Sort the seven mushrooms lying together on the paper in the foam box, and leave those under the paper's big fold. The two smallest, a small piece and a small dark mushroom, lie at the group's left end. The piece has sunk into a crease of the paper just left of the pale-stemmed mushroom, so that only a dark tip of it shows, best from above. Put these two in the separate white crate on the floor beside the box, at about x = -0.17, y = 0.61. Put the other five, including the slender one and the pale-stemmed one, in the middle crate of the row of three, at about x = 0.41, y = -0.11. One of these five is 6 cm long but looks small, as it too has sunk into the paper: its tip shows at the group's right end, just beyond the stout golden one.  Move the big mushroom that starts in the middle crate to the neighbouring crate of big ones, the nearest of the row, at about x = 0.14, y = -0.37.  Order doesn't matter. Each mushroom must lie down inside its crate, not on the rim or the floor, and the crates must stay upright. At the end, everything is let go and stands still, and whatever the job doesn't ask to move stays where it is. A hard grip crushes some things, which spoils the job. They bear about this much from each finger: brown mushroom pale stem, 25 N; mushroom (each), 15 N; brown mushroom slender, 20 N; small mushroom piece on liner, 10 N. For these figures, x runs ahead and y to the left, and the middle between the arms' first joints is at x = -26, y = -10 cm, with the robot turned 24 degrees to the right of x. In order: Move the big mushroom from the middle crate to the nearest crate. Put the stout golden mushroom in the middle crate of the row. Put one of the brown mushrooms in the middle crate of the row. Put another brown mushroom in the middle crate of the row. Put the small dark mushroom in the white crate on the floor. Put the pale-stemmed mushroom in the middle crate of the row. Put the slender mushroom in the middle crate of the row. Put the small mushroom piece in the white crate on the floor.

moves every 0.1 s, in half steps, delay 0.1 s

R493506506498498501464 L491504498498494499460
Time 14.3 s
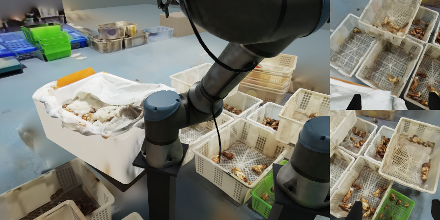C531 R652538452516587547595500468088 L516542501517588544594498466087

R489512513496496501464 L481508499495488495460
R473530532492492500465 L464516497489476490460
R463542547488488501483 L453520496487470489469
R444562569484482500500 L447522495487466489485
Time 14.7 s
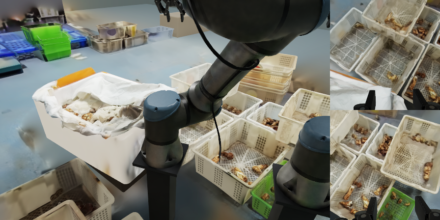C531 R649541455514588544596499472052 L512544500516589542597494476049

R434572579480480501500 L445522496487470489492
R424580588480476501500 L428532494482458486500
R424582590480476503500 L411540492479446483500
R423582593483476505500 L392548491475430482500
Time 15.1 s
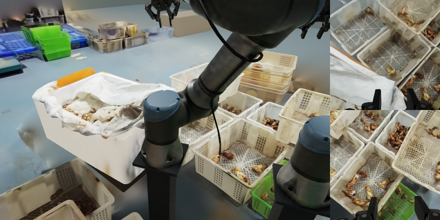C531 R637555470508593535599497485051 L500549499514592537599484501038

R423582593483476505500 L383552489474424480500
R421580593485474504500 L377554489474420480500
R421580593485474506500 L377554487475418482500
R421582593487474505500 L377554489477418483500
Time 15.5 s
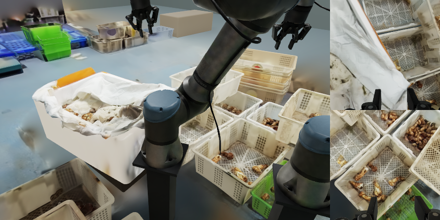C531 R623570487501597525600499501051 L479558497510596527584477549038

R423582593487474507500 L377554489478418485500
R423582593489474507500 L375552489480418489500
R423582593492474508500 L375554487481416491500
R423582593494474508500 L375554487483416492500
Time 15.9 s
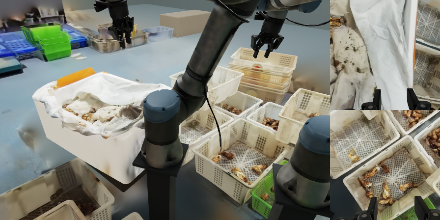C531 R609585504493598517598504517051 L456568495507598518544481587038

R421582593494474510500 L375554489483416492500
R421582593494474510500 L375552489484416494500
R421584593495474512500 L375554489486414493500
R424582590497474511500 L375554487486414495500
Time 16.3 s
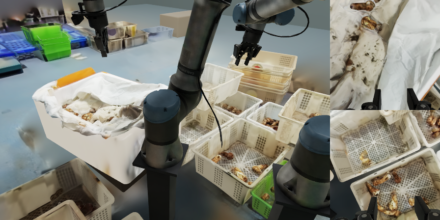C531 R594600521484598512594511533051 L433578493504599510491490599038

R426580588499476511500 L375554489489414497500
R437568574501480510500 L375552489487416499500
R446558564500482508500 L377552489490416501500
R466538542500488506500 L392546489490428501500
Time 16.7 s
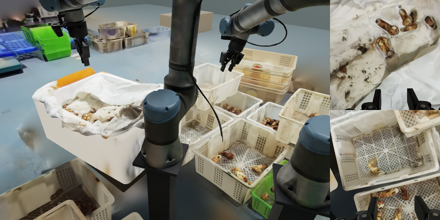C531 R582614536476597508587518546051 L411588490502600504441498580038

R475526529499492504500 L409540491494438502500
R488512511 L439526495496460501500
R495506505 L458518497498472501500
L481508499498488501500
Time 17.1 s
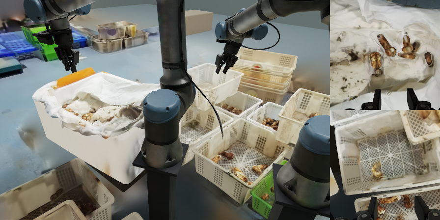C531 R578618541473596506584520550051 L396595489500600501416500554038

L491504498
hold
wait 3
R496510499499498498500 L502508501502502499500
R493520498499496498500 L506516500503502497500
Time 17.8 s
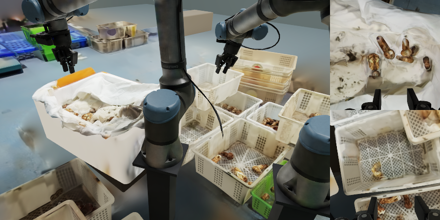C531 R577618541473596506584520550051 L394595489500600500414500551038

R484546496497490497500 L515540502509504494500
R478566493495486497500 L521556501513504493500
R464598491493480496500 L532588502518506489500
R458612490493478496500 L538602502521506486500
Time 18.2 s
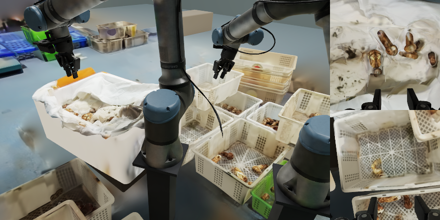C531 R574627540475597502581520555051 L397603489504600506415500553038

R454628489493474496500 L540614502525508485500
R454630489491472496500 L540612502525508485500
R451634488491472498500 L535596501521506486500
R451634488489474499500 L530580503518506489500
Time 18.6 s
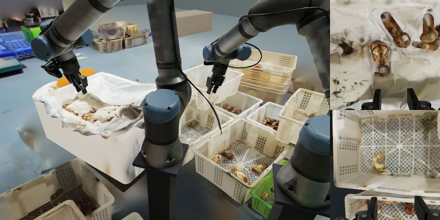C531 R566651537477597493571521567051 L404623490513597520418499557038

R451634486490474501500 L519552501511504493500
R453632486488474501500 L513536501507502496500
R454632483488476503500 L504514501
R455632485486478504500 L502508499
